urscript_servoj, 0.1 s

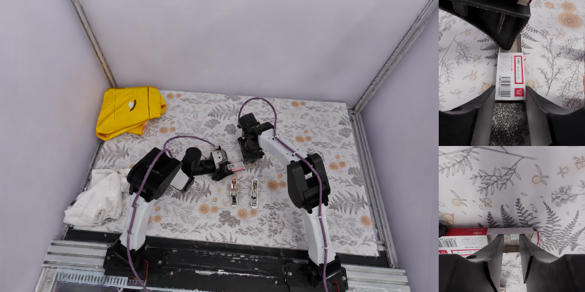R joints 28 134 108 -49 2 9, 418 -76 19, 24 8 -97, 33 -94 0, 22. L joints -26 128 49 63 43 10, 378 3 18, 33 -92 -22, -94 -34 -1, 37. Camera -106 25 987, 52 3 -86, 8 -100 2
servoj([0.4968, 2.3415, 1.8763, -0.8637, 0.0362, 0.1579]) # right
rq_move(193) # right
servoj([-0.4478, 2.2387, 0.8527, 1.0995, 0.7543, 0.1762]) # left
rq_move(152) # left

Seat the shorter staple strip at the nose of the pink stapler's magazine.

servoj([0.4967, 2.3415, 1.8763, -0.8625, 0.0362, 0.1579]) # right
rq_move(158) # left
